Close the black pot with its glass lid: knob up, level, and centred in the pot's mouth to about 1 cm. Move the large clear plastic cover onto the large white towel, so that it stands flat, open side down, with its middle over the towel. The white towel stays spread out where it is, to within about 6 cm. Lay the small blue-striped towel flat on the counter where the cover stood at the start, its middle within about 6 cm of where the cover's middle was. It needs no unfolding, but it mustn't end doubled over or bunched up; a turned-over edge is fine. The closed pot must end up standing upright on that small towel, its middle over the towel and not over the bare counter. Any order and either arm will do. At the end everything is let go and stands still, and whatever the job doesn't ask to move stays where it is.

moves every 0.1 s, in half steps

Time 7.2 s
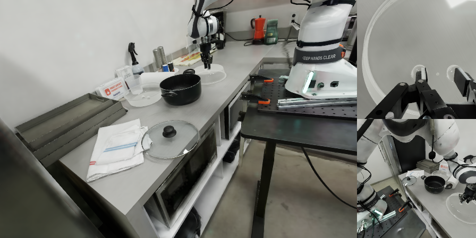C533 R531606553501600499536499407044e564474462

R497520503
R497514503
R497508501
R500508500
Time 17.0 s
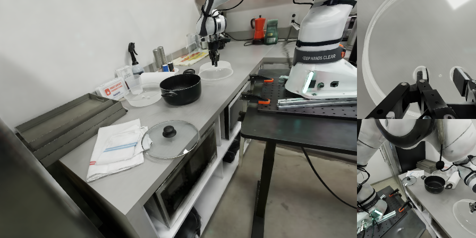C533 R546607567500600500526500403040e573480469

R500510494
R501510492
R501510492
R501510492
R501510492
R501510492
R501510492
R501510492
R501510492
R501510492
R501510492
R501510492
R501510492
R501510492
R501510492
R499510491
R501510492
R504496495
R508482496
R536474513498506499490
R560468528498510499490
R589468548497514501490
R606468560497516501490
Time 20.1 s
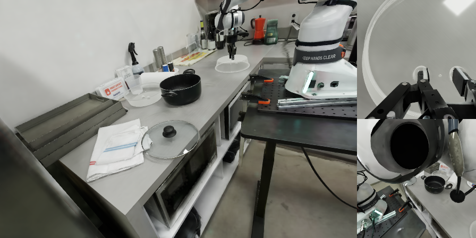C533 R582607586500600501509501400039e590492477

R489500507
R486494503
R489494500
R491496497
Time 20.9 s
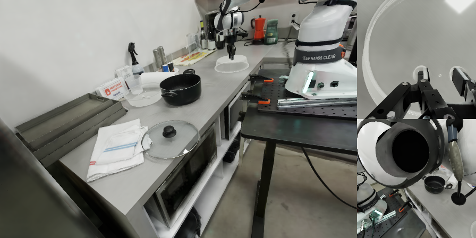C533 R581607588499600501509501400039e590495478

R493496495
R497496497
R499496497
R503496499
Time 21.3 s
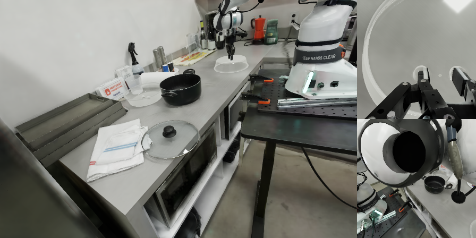C533 R580607587500600500508500400039e589495477

R504496500
R504496500
R504496500
R504496500
R504496500
R504496500
R502496501
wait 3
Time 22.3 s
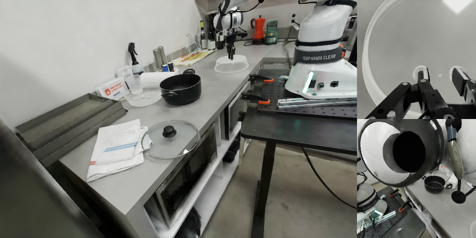C533 R580607587500600500508500400038e589495477

R500496500500498500514
R500496500500498500505
R500496500500498500505
hold
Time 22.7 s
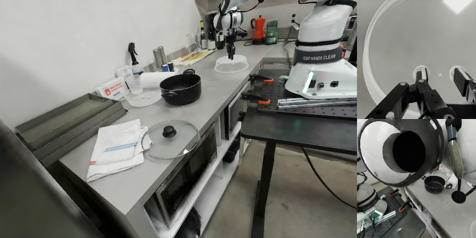C533 R580607587500600500508500400043e589495477

hold
hold
hold
hold
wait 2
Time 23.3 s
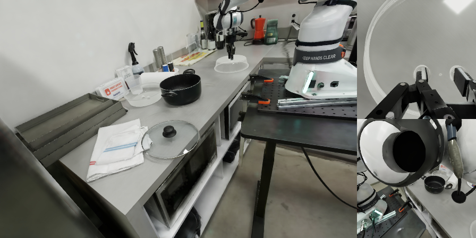C533 R580607587500600500508500400043e589494477

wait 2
R501486498
R501472498
R499446497
R498426493
R490420481497502501500
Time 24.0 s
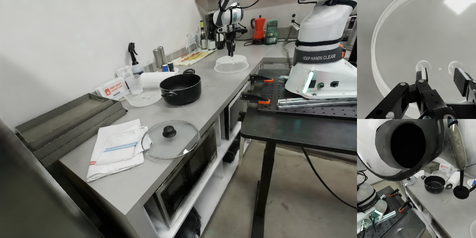C533 R580600588500600500509500400043e589490477

R482420468
R460428436498504499500
R439432405
R415436371499506497500
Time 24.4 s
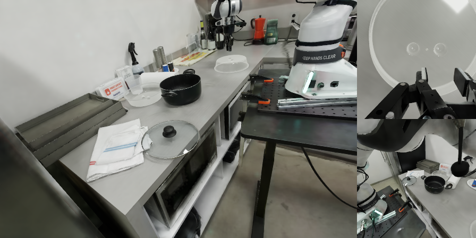C533 R576590584499600499509499400043e587479474

R402434349503508499500
R397436334503510499500
R400436325503510499500
R405444322504510500500
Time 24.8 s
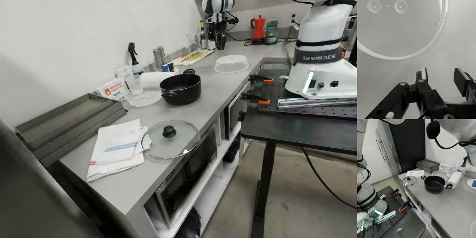C533 R559581564499600497508497400043e580460462

R407452323505510498500
R409466326507510498500
R405476329506510500500
R404486333506512500500
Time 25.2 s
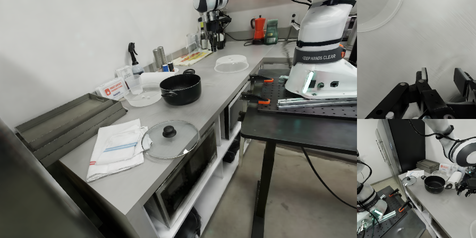C533 R540575535500600496507496400043e576444446

R404492337508512501500
R403494341508512501500
R402494344508512503500
R401494346508512503500
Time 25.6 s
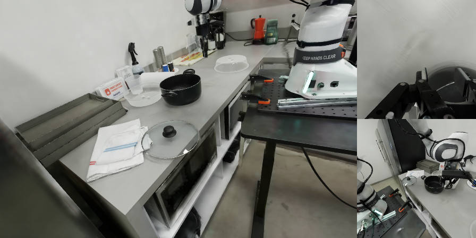C533 R523575510501600496505496400043e574437435

R400494350508510503500
R399494352508510503500
R398496354508512503500
R396496355508512503500
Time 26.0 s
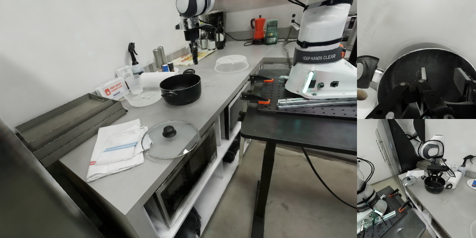C533 R507574486502600497503497400043e572434426

R395498357507512505500
R392498358505512504500
R392498360505512504500
R389500361505512504500
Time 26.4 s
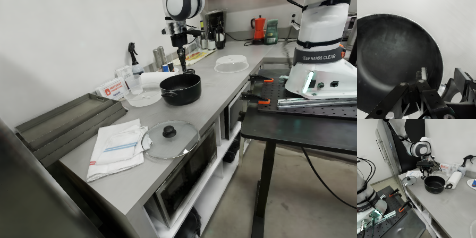C533 R491574462502600497501497400043e568433419

R387502362505512504500
R380508362505512504500
R375516365505512504500
R373530366503512503500
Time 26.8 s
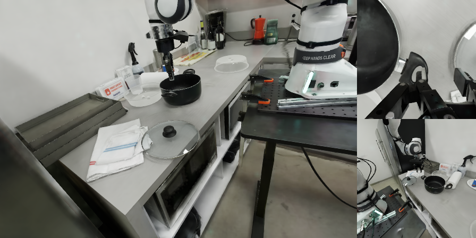C533 R476573438500600499499499400043e563434412

R371542365502512501500
R368554366502512501500
R368562366503512499500
R368566366503510499500
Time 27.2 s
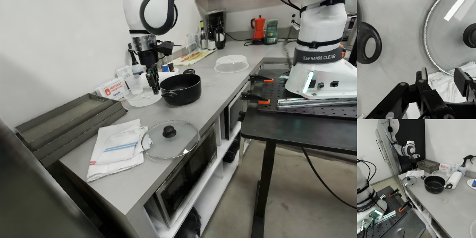C533 R460577415499600499497499400043e553440407

R366568366501510498500
R365568363501512498500
R363568362501512498500
R361570362503512499500
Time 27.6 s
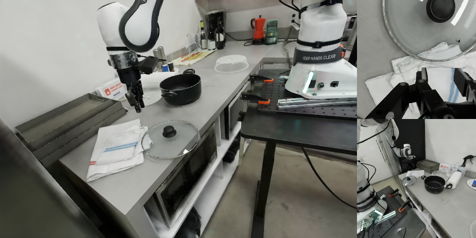C533 R444584393500600498496498400043e541451400

R359572361503510499500
R368572373503510499500
R376572384503510499500
R398566413504510501500
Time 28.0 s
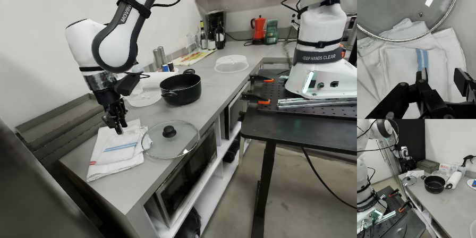C533 R429591372501600498494498400043e532466392

R413560436504508501500
R437546464504508501500
R454534485504506501500
R467522498504506501500
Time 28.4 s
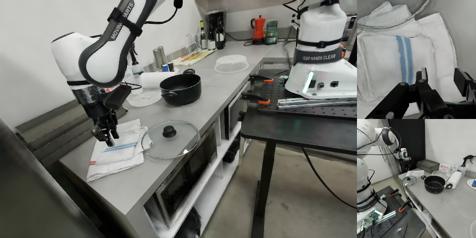C533 R423596366501600499493499400043e527476388

R476516502502506501500
R482514502502506501500
R485514501502506501500
R487514501502506501500
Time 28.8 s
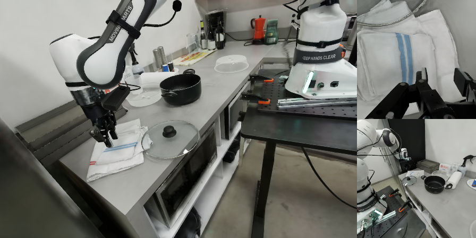C533 R421596366501600499492499400043e527479388

R489510500
R492506499
R494500498
R499496497
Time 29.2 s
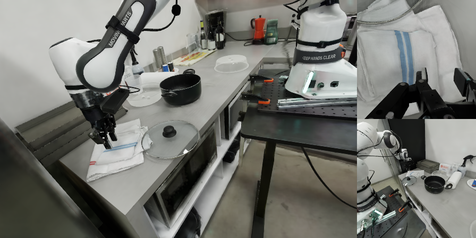C533 R420598366500600499490499400043e526481388

R501496498
R504496501
R503498503
R503498503
R504498501
R504498500
R504498500
R504498500
R504516500500496500500
R507532498500494500500
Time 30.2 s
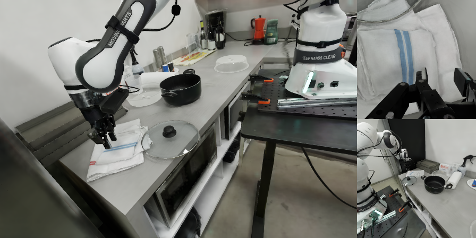C533 R420598366500600500490500400043e526481387

R507564498500488500500
R506592496499484502500
R498600493499484504500
R490596492496488505500
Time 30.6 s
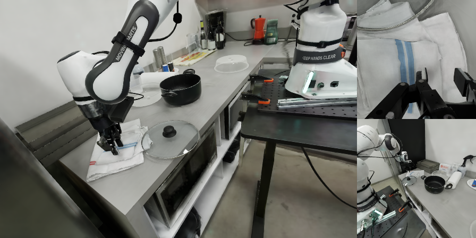C533 R423607367503600502494502400043e525485387

R483574489495492507500
R476552491495494507500
R474538490495494507500
R474530490495494507500
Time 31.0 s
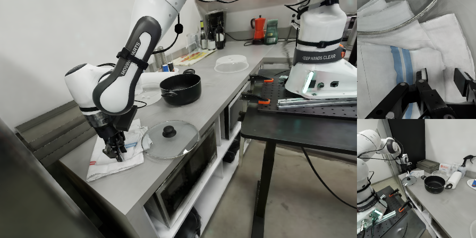C533 R424616367503600501496502400043e524492387

R476526491495494507500
R478524490495494507500
R482522491495494507500
R482522491496496505500
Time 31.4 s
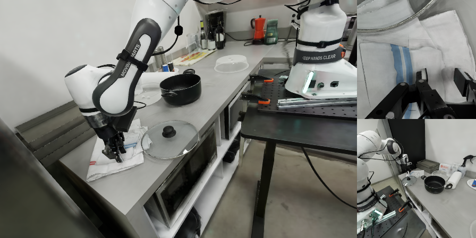C533 R423616367503600501496501400043e524493387

R484520492496496505500
R484520492496496505500
R486520491496496505500
R488516491496498505500
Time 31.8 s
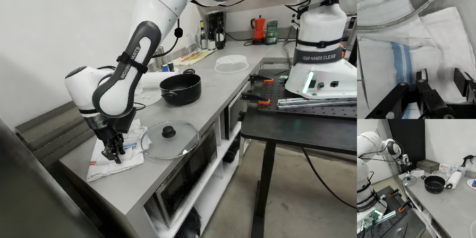C533 R422617366502600501498501400043e523495387

R492512493
R493510495
R495508496
R495508496
R495508496
R495508496
R495508496
R495508496
R495508496
R497508497
R497508497
R497508497
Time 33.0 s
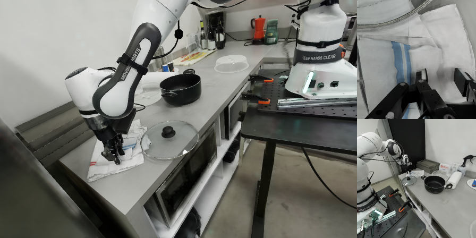C533 R421618366501600501498501400043e523495387

R497508497497498503460
R497508497497498503460
R500508496497500501460
R504510495497500501468
